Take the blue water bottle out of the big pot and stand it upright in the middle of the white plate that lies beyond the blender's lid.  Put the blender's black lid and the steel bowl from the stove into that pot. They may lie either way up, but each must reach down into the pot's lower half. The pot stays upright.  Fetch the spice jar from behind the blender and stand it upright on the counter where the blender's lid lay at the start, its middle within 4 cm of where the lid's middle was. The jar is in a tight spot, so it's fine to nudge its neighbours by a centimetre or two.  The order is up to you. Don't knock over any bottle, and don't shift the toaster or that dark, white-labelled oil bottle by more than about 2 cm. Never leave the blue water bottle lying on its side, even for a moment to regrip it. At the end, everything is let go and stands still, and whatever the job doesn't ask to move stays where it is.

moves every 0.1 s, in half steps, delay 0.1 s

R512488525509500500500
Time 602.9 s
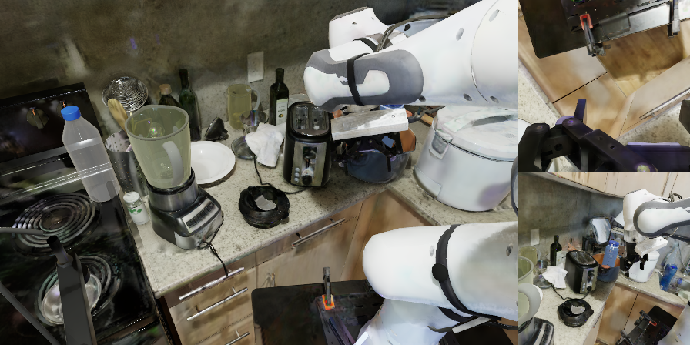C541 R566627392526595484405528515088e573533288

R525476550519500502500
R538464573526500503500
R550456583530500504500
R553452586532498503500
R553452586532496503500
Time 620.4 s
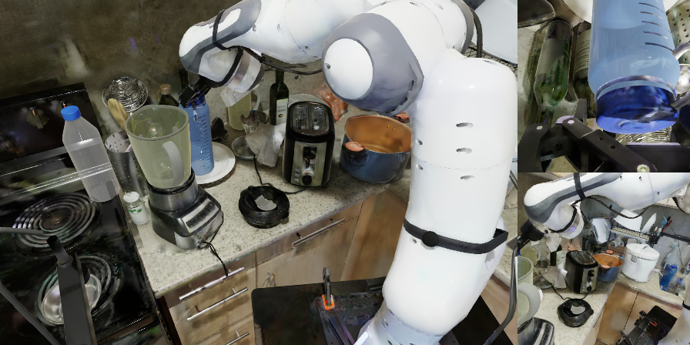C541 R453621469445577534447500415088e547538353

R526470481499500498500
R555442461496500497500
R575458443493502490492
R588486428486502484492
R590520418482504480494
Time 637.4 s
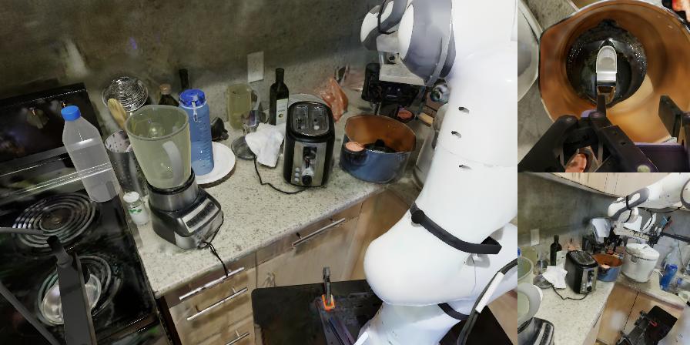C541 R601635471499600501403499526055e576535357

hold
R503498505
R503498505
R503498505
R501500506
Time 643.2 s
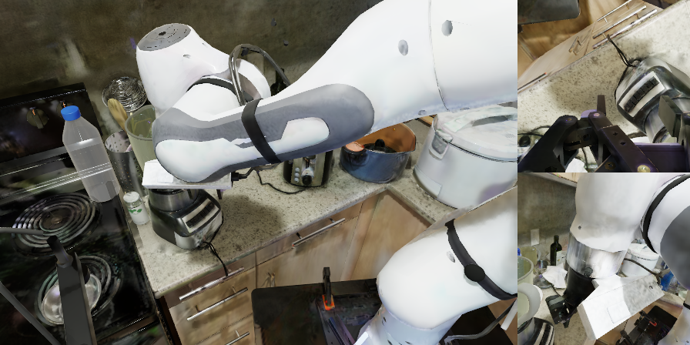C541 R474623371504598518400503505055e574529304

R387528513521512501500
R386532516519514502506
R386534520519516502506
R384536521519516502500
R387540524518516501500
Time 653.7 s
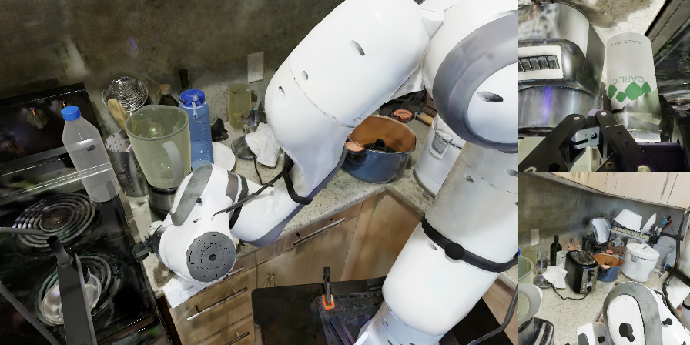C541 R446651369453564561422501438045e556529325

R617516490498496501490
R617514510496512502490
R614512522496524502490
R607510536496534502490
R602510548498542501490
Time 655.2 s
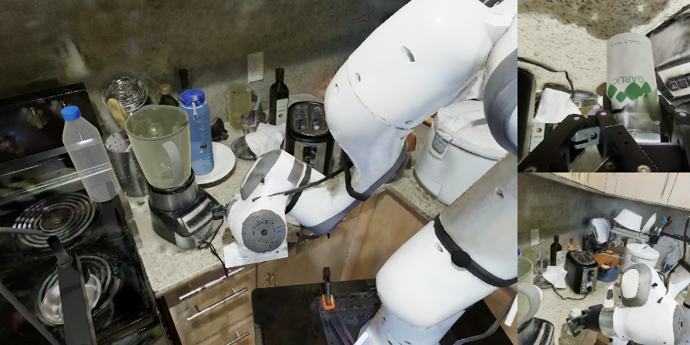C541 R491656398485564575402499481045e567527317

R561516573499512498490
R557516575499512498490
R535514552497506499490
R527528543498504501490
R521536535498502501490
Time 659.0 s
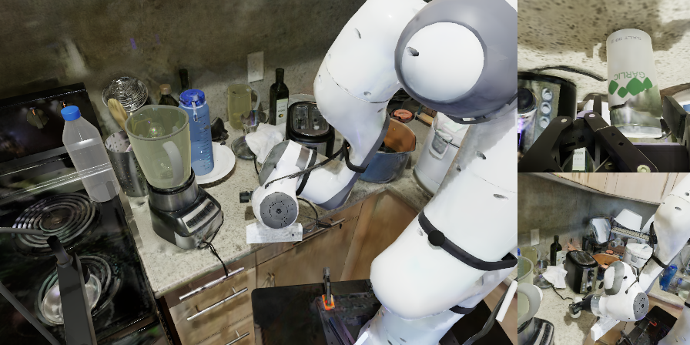C541 R507668420495564577400499494066e560529337

hold
hold
hold
hold
hold
hold
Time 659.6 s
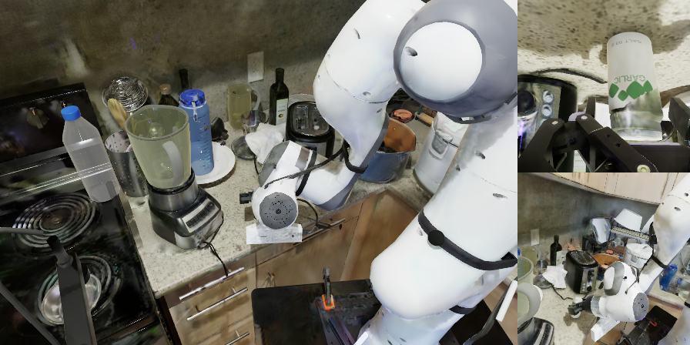C541 R507669419496565576400499495072e560529337

R499498503
R496470469
R495444432499498498500
R477434412496496500500
R463432402492494502500
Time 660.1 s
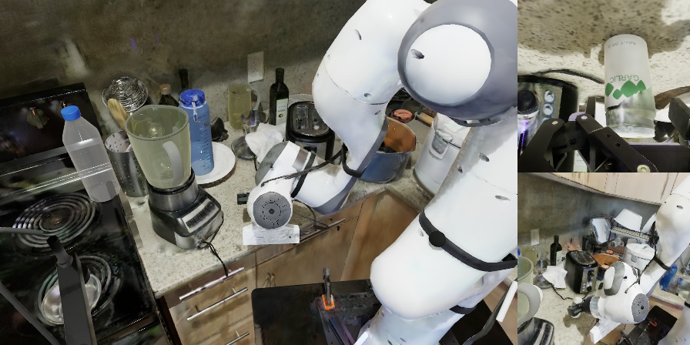C541 R505667416498566575400501497072e561529334

R458438405490492502500
R451452413486492502500
R445464420483492501500
R439474425480492500500
R431478428480490500500
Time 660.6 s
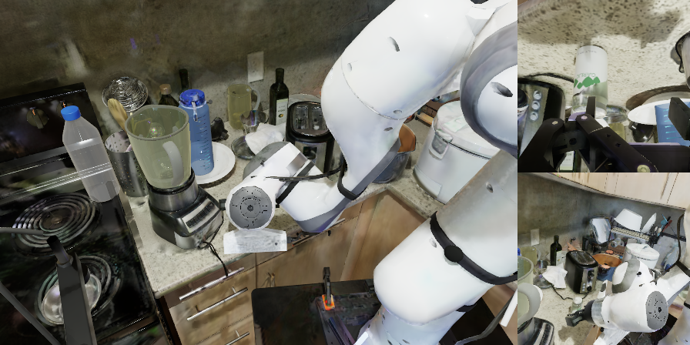C541 R496659400498572569400501495072e565527320

R424480432479490503500
R419480434479490503500
R417480435478488506500
R415482436478488506500
R415484436477488507500
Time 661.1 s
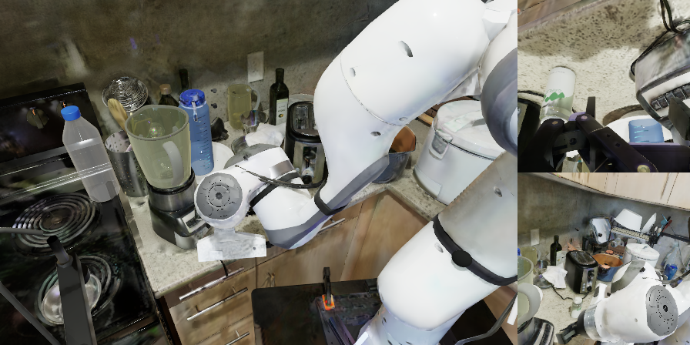C541 R483656388496581559400501491072e566527318

R411488436477486507494
R409490437475486507494
R408492439475486507500
R408492439473484508500
R406492440471482509500
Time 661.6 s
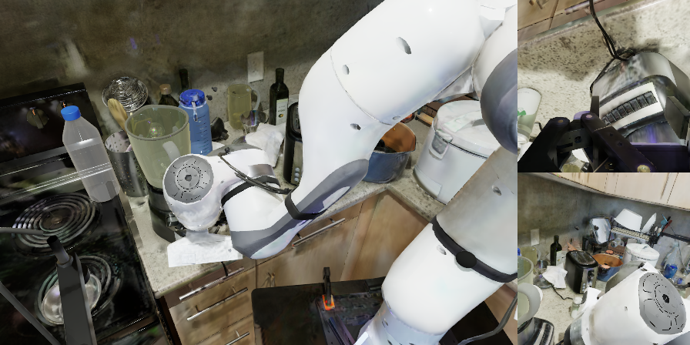C541 R468654376490588546401497485065e564527319

R405492443472482511500
R404492445473482513491
R405492447473482513491
R406492449473482513492
R404492450471480514493
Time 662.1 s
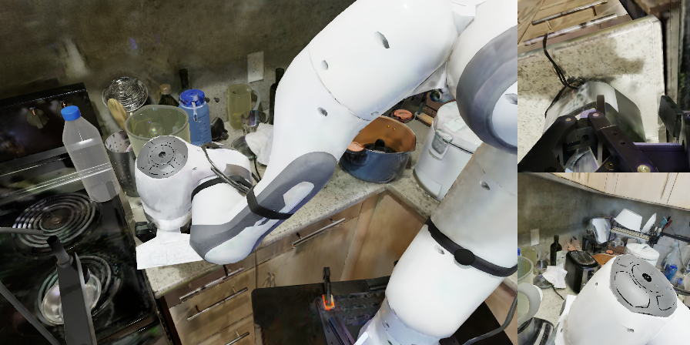C541 R453653364482595528404489476056e559528323

R401492453470480516493
R401492453471480518494
R400492456471480518493
R405492458473480517493
R412492462476482515494
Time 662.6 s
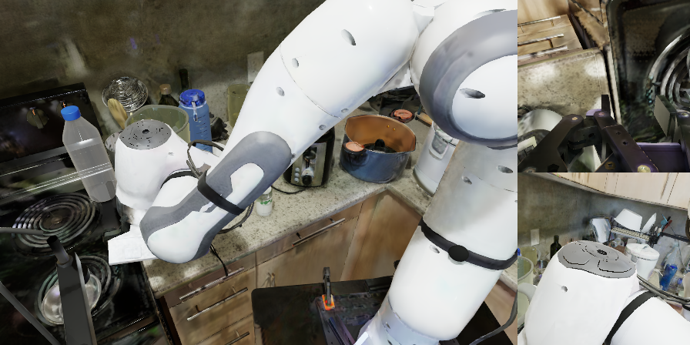C541 R437651354473596505408476468045e553530328

R427494472483486515500
R438494480486488513494
R448494487488490512494
R453494493490492511494
R460492499493494510500
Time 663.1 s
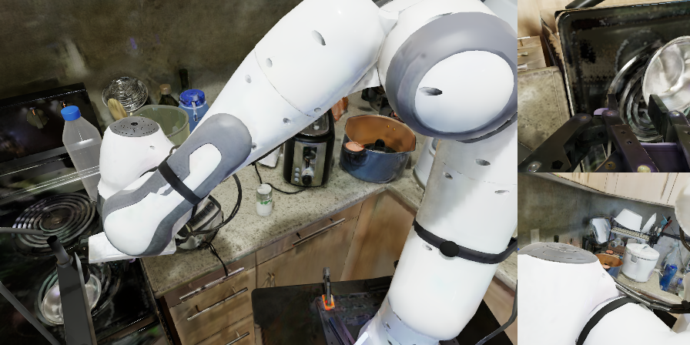C541 R427651346468594490413466463036e547532332

R465494501494496507500
R470494501494498507500
R472494502494498507500
R474494501494498507500
R475492503496498506500
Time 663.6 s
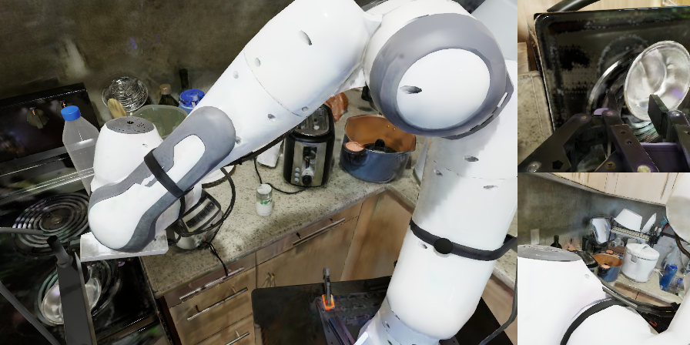C541 R422651344465592484416462462036e544533335

R481494507
R486494509
R492494511
R494494511
R495494513
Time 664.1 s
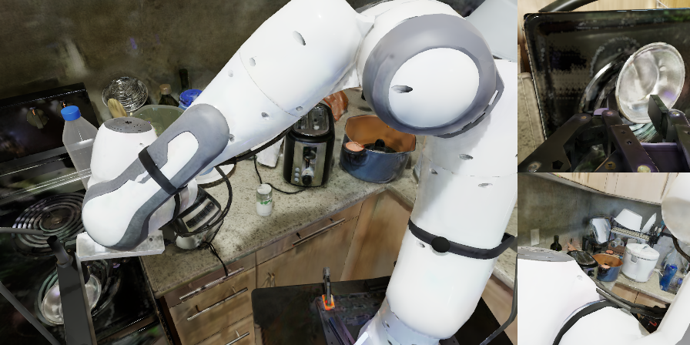C541 R420651343464592482417460461036e543534336

R496494511
R497496508
R497498504
hold
hold
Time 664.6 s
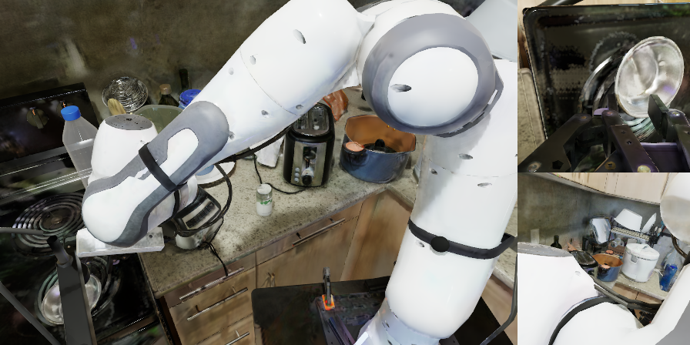C541 R419650344463591483417460462036e543534336

hold
hold
hold
R496530495
R489560492
R483586488
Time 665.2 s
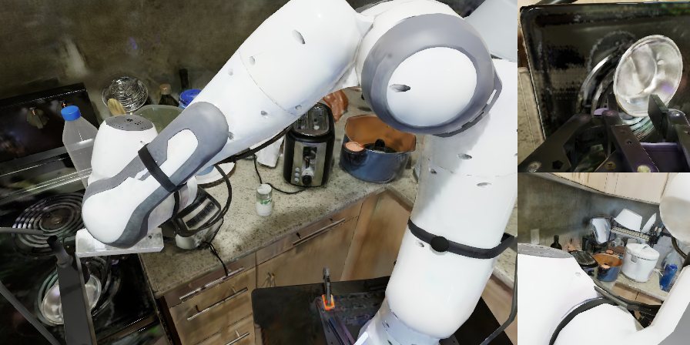C541 R419651344463591483417459462036e542535337

R486582489
R489568492
R489550496
R488538499
R489524501
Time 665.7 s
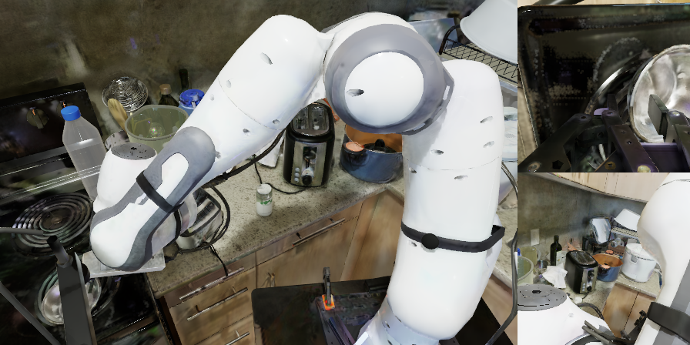C541 R417663342462591481418458461036e535539342

R491518500
R492510502
R495506503
R495504503
R495504504
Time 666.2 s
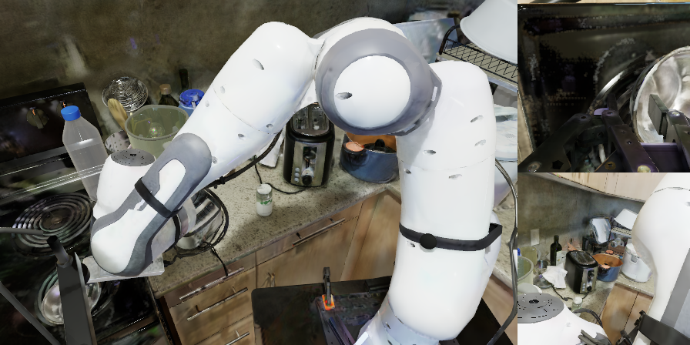C541 R416666342462591481418458461036e533541343

R497504504503502496464
R496504502501502497464
R498504501501502497467
R500502500501500497477
R502502499500500500488
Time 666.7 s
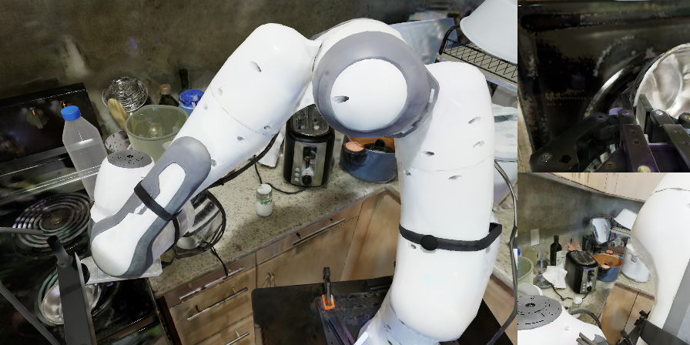C541 R415666342463591483417459462010e533541343

R504504500499500498493
R509506500499500498494
R509506500499500498494
R509506500
R509506500
R509506500
R509506500
R519462502
R527418505500500496494
R555388514503500492494
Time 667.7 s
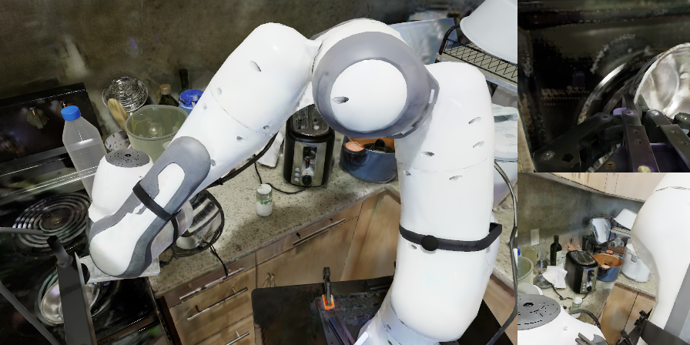C541 R415665343463591483417459462006e534540342

R580364520504500489495
R601360523508500488500
R610360524510498489500
R593386514510496493500
R570412507508496498497
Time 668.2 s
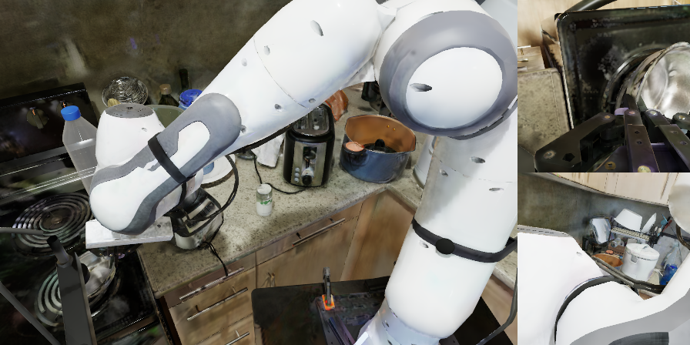C541 R428647348472595485413468462003e548532333

R541442498505496502497
R520464495504496503497
R506474495502496504497
R497476495501496506497
R494474496501496506497
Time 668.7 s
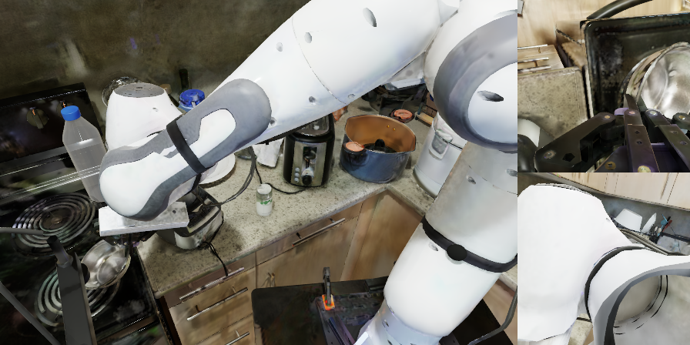C541 R436641349474596487412471462003e556529325

R492472497501494506497
R494474496503496505497
R494480496
R496488495
R498496496
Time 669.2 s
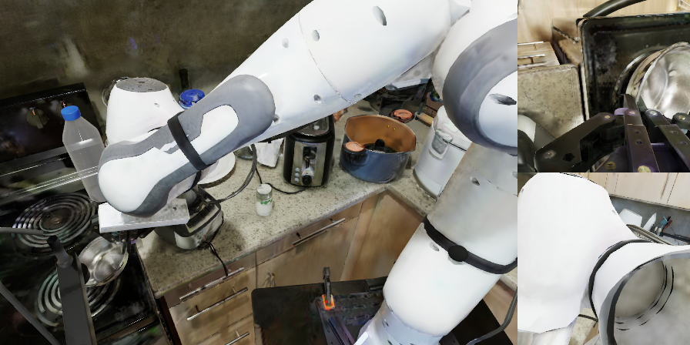C541 R435638349472595487414469460003e557528324

hold
R501504502
R501504502
hold
hold
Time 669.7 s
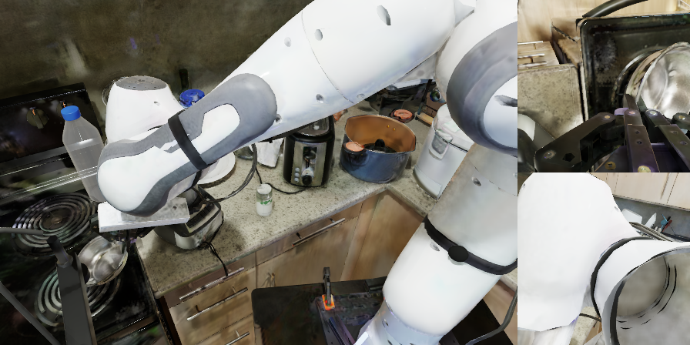C541 R436637349472595487414469460003e558528323

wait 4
R526496508499506498497
R553488515499510498497
R580482525501514497497
R599472533505516496497
R609468535506518495497
R611466534506518495497
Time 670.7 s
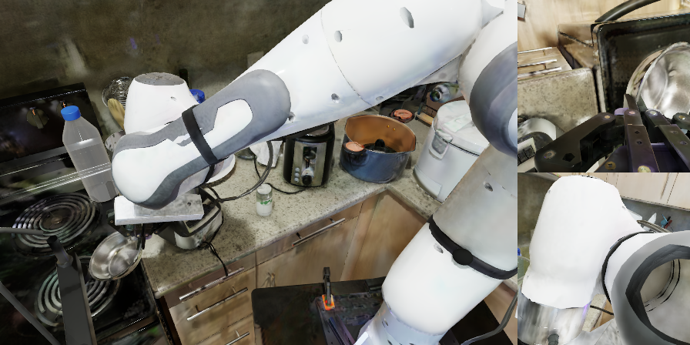C541 R444637351473596487411471466003e563527319

R609468535507518497497
R608470538505518497497
R606470539505518497497
R605472541505516497497
R604472542505516497497
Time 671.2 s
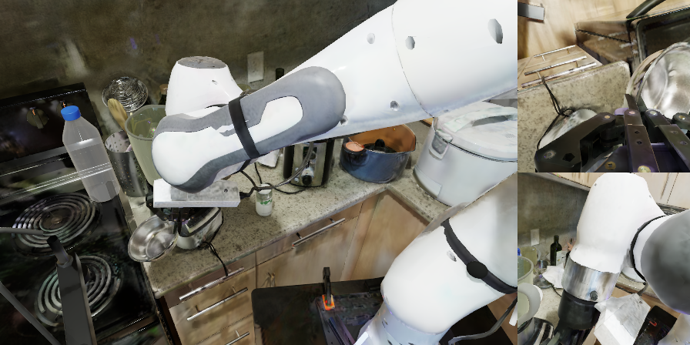C541 R462633358476597492406474476003e574528308

R602474543504516498497
R601474546504514498497
R598476549504514498497
R596476550504514498497
R595478553504512498497
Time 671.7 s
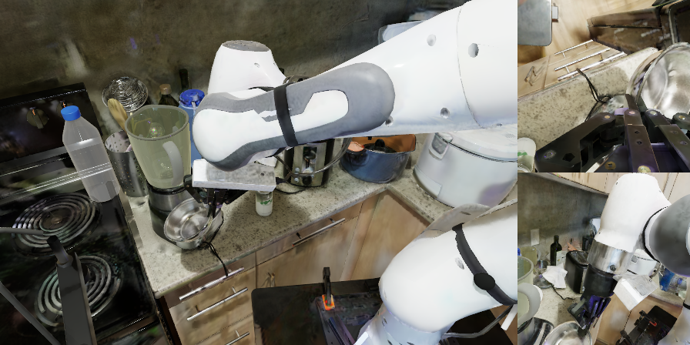C541 R479630366477597494404476485003e583530298

R596478555505512497497
R597480556505510497497
R596482559507510497497
R595482562505510496497
R593484563505508496497
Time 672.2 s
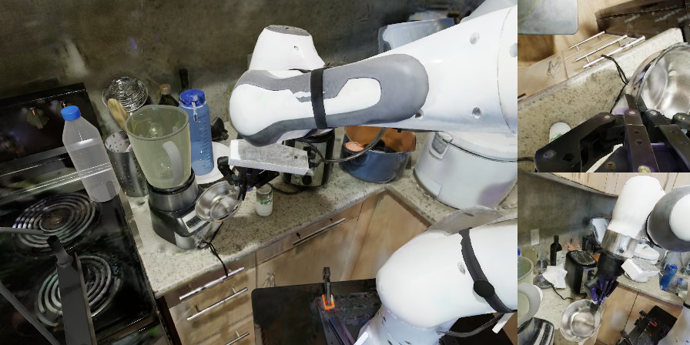C541 R494627376477597496403476492003e587533292

R590484566505508496497
R590484566505508496497
R588486565505508496497
R588486565503508496497
R588486565502508495497
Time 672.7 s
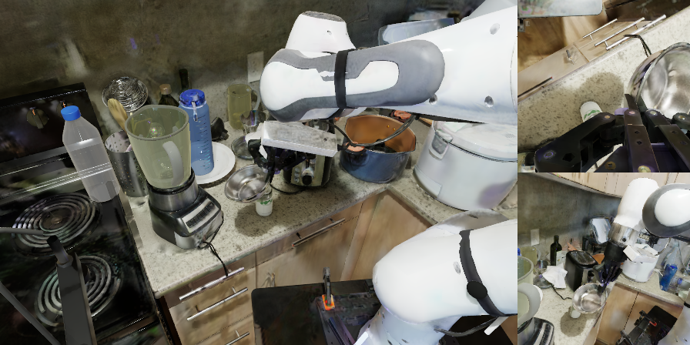C541 R509625388477597498403477498003e588534290

R588484565502508495497
R587482568502508495497
R586480570502508495497
R584480571502508495497
R585482573500506496497
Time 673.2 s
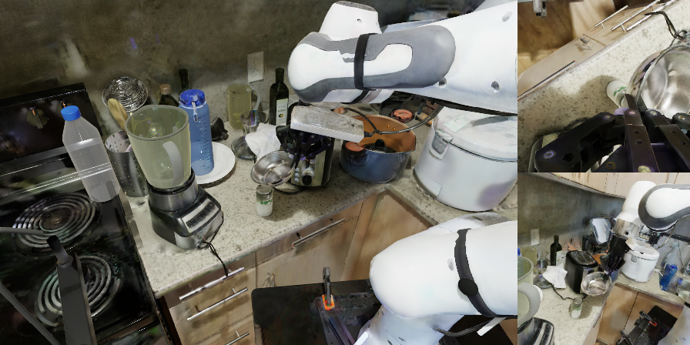C541 R524623398477597500403477503003e586534290

R584484576499506494497
R584486576499506494497
R585486578499508494497
R586488577498508492497
R586488577498508492497
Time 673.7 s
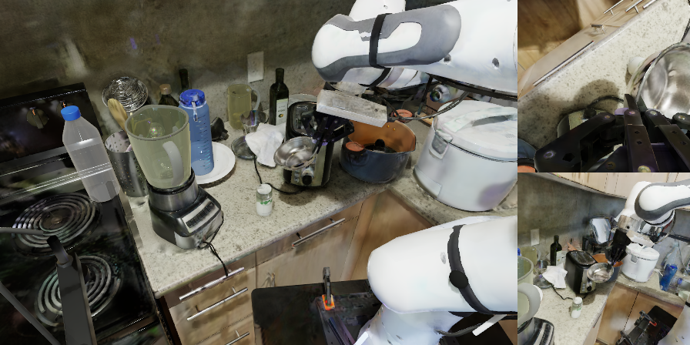C541 R538621410478597502403477508003e584532294

R588488576498508492497
R588486576497508493497
R589488578497508493497
R589488578497508493497
R590488579498506492497
